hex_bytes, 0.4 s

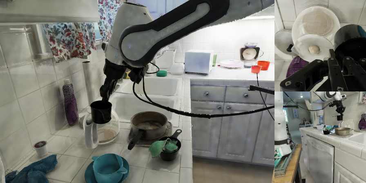R -132 261 620, -37 91 18, -23 9 -97, 4. Camera 464, -2 35 94, 100 5 0

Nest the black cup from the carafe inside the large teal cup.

95DC2499879193E634FF7
